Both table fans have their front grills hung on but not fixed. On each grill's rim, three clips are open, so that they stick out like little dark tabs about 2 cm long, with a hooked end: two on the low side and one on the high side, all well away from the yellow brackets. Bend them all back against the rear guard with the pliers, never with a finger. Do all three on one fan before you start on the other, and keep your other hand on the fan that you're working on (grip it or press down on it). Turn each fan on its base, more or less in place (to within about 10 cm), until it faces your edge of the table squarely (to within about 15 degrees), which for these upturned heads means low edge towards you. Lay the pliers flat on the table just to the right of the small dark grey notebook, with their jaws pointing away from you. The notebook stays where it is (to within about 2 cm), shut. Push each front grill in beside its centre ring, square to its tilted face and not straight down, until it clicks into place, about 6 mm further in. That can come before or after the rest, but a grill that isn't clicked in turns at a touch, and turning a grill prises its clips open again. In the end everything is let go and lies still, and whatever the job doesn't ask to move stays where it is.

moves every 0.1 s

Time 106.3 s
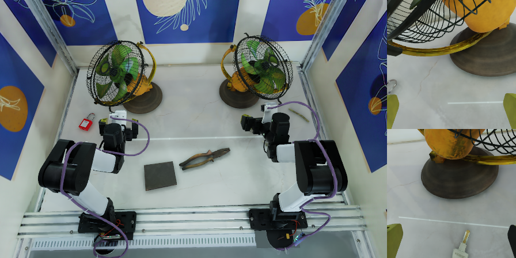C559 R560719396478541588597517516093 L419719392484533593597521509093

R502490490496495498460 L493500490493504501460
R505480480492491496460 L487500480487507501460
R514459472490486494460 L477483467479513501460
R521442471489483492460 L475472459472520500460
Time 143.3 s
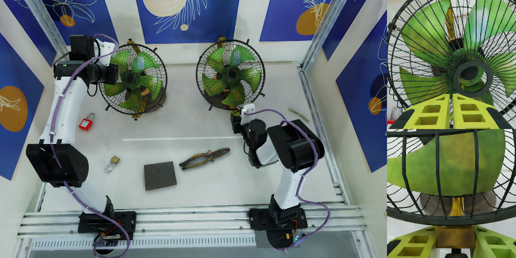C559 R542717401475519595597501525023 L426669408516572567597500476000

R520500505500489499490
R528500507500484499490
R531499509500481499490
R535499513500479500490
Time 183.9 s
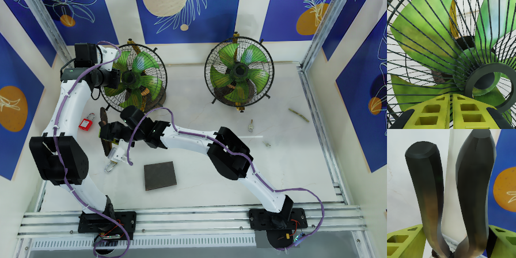C559 R414702361410542510457411488050 L424679413518571568597500475000

L499510501
R501502501 L499510501
R502504501 L499510501
R502504501 L499510501
R502504500 L499510501
R502504500 L499510501
R502504500 L499510501
R502504501 L499510501
R502504501 L499510501
R502509504500499500490 L499510501
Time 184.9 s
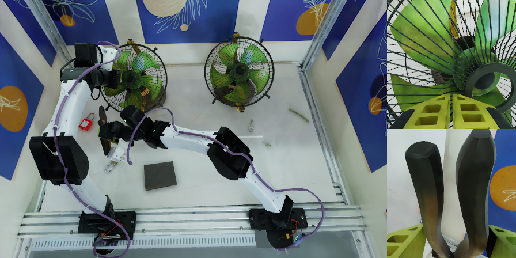C559 R413702361409541510458410487050 L424679413518571568597500475000

R503513508501498502490 L499510501
R503517510 L499510501
R503520512500498501490 L499510501
R502519510 L499510501
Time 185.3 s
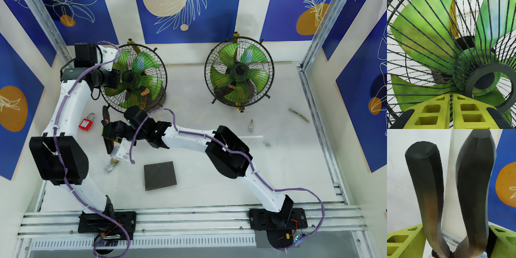C559 R414706364409540511459410487050 L424679413518571568597500475000

R500516506 L499510501
R501517504 L499510501
R502519504 L499510501
R505515506499498499490 L499510501
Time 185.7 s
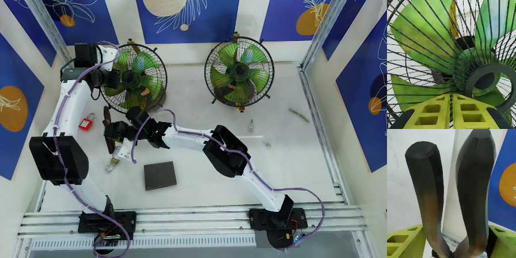C559 R414710366409540511459410487050 L424679413518571568597500475000

R508512507499497498490 L499510501
R510507509499497498490 L499510501
R511503509499497499490 L499510501
R512502508499497499490 L499510501
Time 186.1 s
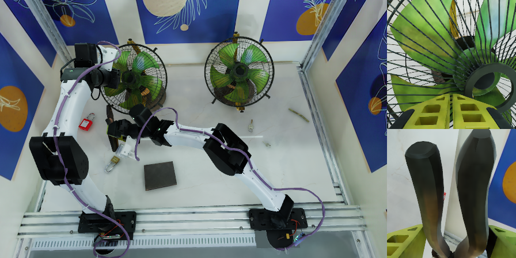C559 R416711369409540510459410487050 L424679413518571568597500475000

R513501510 L499510501
R512499510 L499510501
R510495511 L499510501
R510494511 L499510500
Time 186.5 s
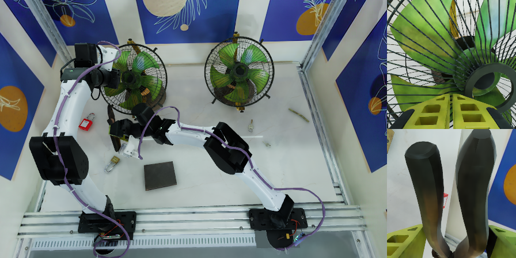C559 R418712369409540507460410486050 L424679413518571568597500475000

R510494512 L499510501
R510493513500503499490 L499510501
R510492514500503499490 L499510500497499501500
R509492513501503499490 L499510500497499501500
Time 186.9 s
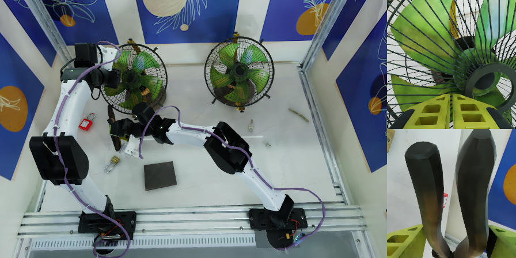C559 R418712370408540506460410486050 L425679414518571568597500474000

R507492512501504499490 L499510499497499501500
R499497505500505499490 L499510499497499501500
R492502497499506500490 L499510499497499501500
R487503487494509500490 L499510499497499501500
R484505481488512500490 L499510499497499501500
R490495472477517501490 L499510499497499501500
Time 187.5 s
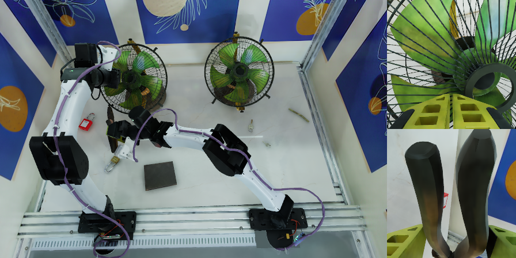C559 R415712367409540512459409494050 L425679414518571568597500474000

R497485465467522503490 L499510499497499501500
R507468466461526506490 L499510499497499501500
R512439470460530511490 L499510499497499501500
R515408481463533518490 L499510499497499501500
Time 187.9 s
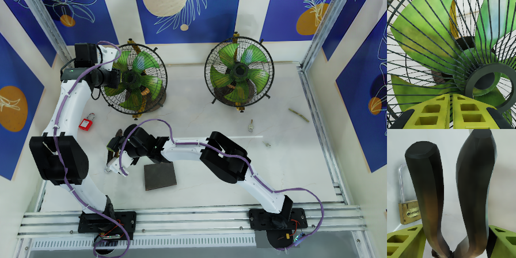C559 R417718354414549515459417537050 L425679414518571568597500474000

R517393490466536522490 L499510499497499501500
R524399500467537523490 L499510499497499501500
R529418505466537522490 L499510499497499501500
R536441511465536520490 L499510499497499501500
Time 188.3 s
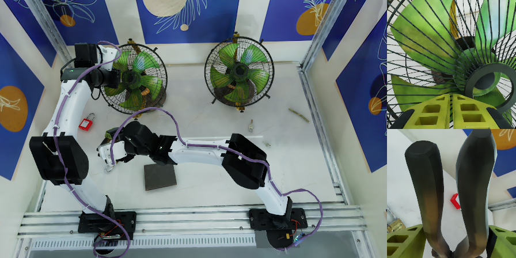C559 R422693352413538531493428569050 L425679414518571568597500474000

R539456515465536519490 L499510499497499501500
R542462519466537519490 L499510499497499501500
R544461522467538521490 L499510499497499501500
R547460525469538523490 L499510499497499501500
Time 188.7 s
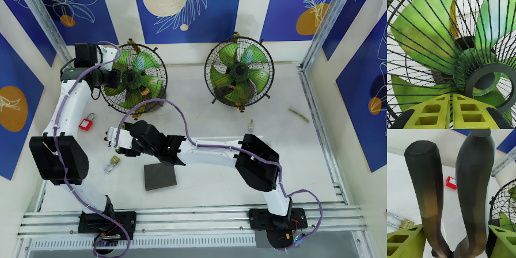C559 R432689357421538547529456585050 L425679414518571568597500474000

R551460528470539524490 L499510499497499501500
R554463530471539525490 L499510499497499501500
R557466533472540526490 L499510499497499501500
R560470534473540527490 L499510499497499501500
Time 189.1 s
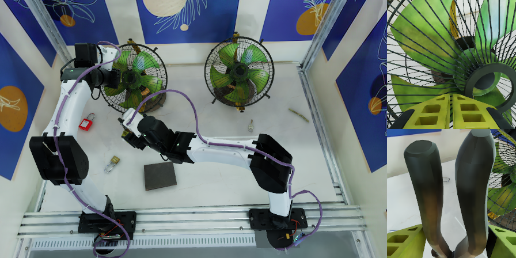C559 R443683364431538562563489577050 L425679414518571568597500474000

R561472533475540527490 L499510499497499501500
R561473529476540529490 L499510499497499501500
R560472527477540530490 L499510499497499501500
R560473526479539531490 L499510499497499501500
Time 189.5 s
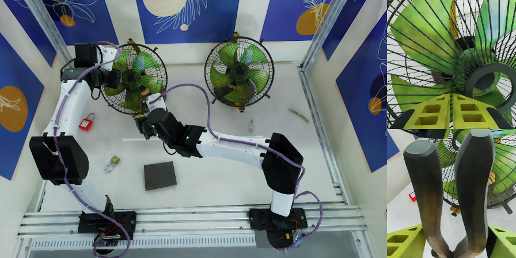C559 R457679374446539575584524548050 L425679414518571568597500474000

R561474526480539532490 L499510499497499501500
R561477528482540532490 L499510499497499501500
R561480529484540532490 L499510499497499501500
R557487529487538528490 L499510499497499501500
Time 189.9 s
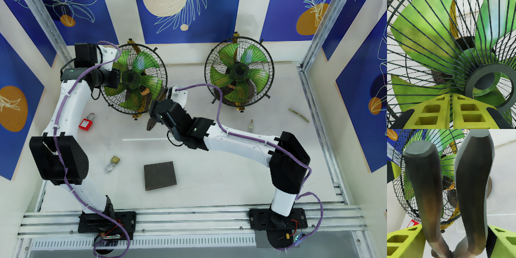C559 R471679383463541583584554511050 L425679414518571568597500474000

R554490529490535525490 L499510499497499501500
R545490525493530519490 L499510499497499501500
R538491521496525515490 L499510499497499501500
R529491516497519510490 L499510499497499501500
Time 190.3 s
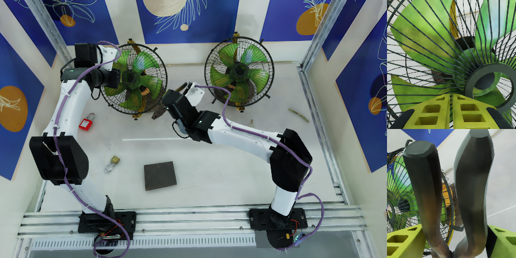C559 R482680391477543587572568485050 L425679414518571568597500474000

R523492513498515507490 L499510499497499501500
R519492510499513504490 L499510499497499501500
R516494509499511502490 L499510499497499501500
R513494507500509500490 L499510499497499501500
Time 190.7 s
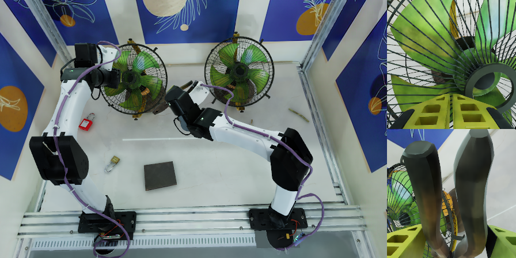C559 R484680393480543588566572479050 L425679414518571568597500474000

R512495505500508498490 L499510499497499501500
R512495504500507498490 L499510499497499501500
R511494504500507498490 L499510499497499501500
R511494504500506498490 L499510499497499501500
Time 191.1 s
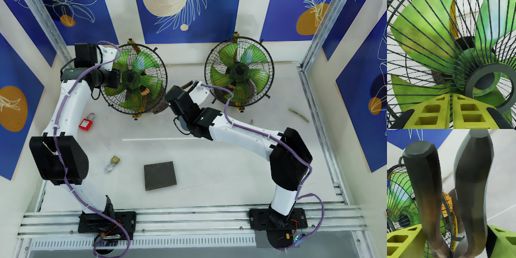C559 R484680393481544588565573478050 L425679414518571568597500474000

R511494504500506497490 L499510499497499501500
R510495503501505498490 L499510499497499501500
R508498501500504498490 L499510499497499501500
R505501500500502498490 L499510499497499501500
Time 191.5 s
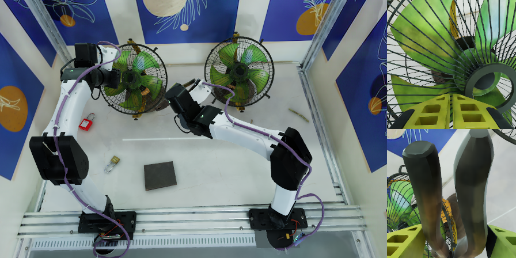C559 R487679394486543589565572476050 L425679414518571568597500474000

R502501499 L499510499497499501500
L499510499497499501500
L499510499497499501500
L499510499497499501500
L499510499497499501500
R500503506 L499510499497499501500
R500506512 L499510499497499501500
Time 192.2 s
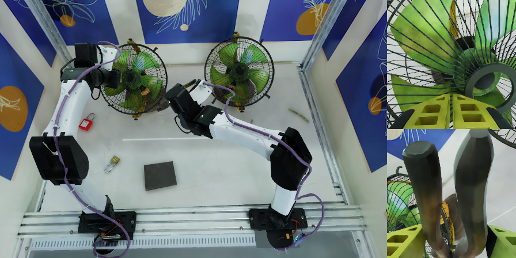C559 R488679394487544589566571475050 L425679414518571568597500474000

R500511515 L499510499497499501500
R498514515 L499510499497499501500
R495513512501497502490 L499510499497499501500
R493513509501496502490 L499510499497499501500
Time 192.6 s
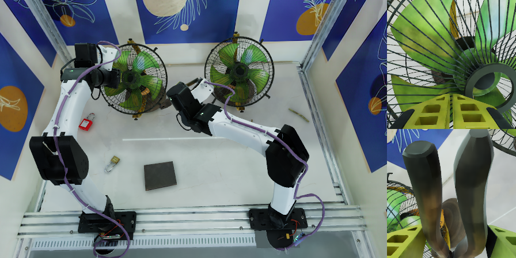C559 R489682399490544589566570473050 L424679414518571568597500474000

R494517508500496502490 L499510499497499501500
R496521508500496501490 L499510499497499501500
R496519508499497500490 L499510499497499501500
R494514507498497499490 L499510499497499501500
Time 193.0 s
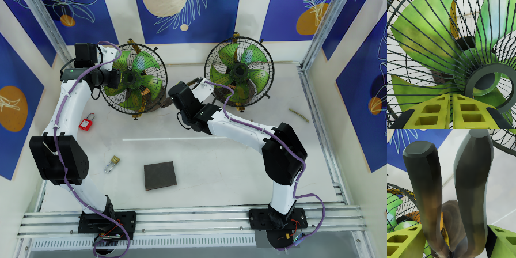C559 R490685401490544589565570473050 L424679414518571568597500475000

R489506505498496499490 L499510499497499501500
R486497504499496500490 L499510499497499501500
R486491503500495501490 L499510499497499501500
R487491502500495501490 L499510499497499501500
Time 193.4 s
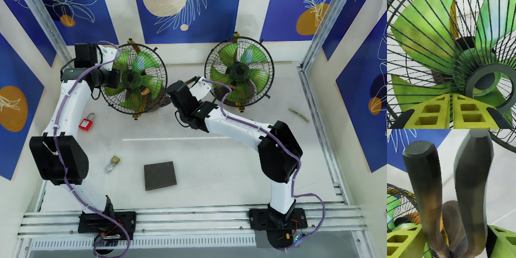C559 R488685403491544589566569472050 L424679414518571569597500475000

R488494501500496501490 L499510499497499501500
R487494502500496502490 L499510499497499501500
R487493503500496503490 L499510499497499501500
R488493503501497504490 L499510498496499501500
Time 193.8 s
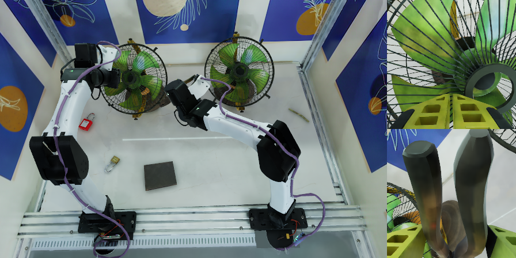C559 R488685404491546589568567472050 L424679414518570569597500474000

R488491503502497505490 L499510498496499501500
R487490503502497506490 L499510498496499501500
R494495498503497507490 L499510498496499501500
R501500493504497507490 L499510498496499501500
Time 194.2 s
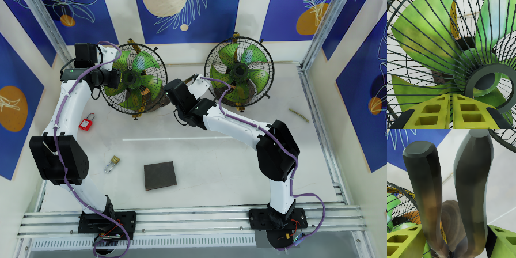C559 R488685404492546589568567472050 L424679414518570569597500474000

R514505487504498505490 L499510498496499501500
R526506480503499502490 L500510498496499501500
R539475482507502500490 L499510498496499501500
R546445488512505500490 L499510498496499501500
